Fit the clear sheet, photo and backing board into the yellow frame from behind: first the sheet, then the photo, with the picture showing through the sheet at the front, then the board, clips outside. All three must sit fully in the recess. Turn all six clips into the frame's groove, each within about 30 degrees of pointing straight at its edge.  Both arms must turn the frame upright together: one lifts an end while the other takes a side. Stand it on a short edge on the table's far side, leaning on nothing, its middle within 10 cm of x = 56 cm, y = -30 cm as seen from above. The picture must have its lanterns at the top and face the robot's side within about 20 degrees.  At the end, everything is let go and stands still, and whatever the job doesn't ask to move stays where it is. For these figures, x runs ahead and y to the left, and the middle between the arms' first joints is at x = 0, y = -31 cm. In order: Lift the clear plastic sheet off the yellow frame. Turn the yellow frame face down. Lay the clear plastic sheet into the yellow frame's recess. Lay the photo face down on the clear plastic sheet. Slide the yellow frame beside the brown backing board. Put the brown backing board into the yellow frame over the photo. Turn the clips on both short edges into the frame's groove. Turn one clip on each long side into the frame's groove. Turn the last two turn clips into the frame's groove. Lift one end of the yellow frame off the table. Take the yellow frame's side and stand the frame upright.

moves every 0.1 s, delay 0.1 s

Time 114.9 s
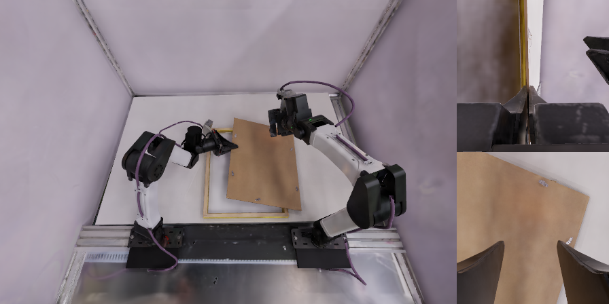C560 R548673381483570570598502522064 L502694374587525542526403504002

R506500503503500499500 L445478470501493492498
R506501502503501499500 L445484467501496493498
R506500502 L454488468500500493498
R503499502 L462491470500502494498
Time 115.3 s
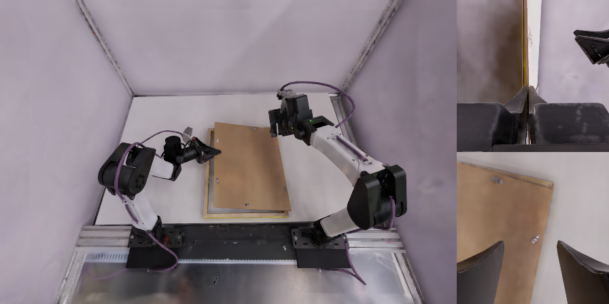C560 R549673382484569571598501522064 L483691366583523551524403506002

R502498502 L475490474500504494498
L484487475501506494498
L492484479502507494498
L496486481501507494498
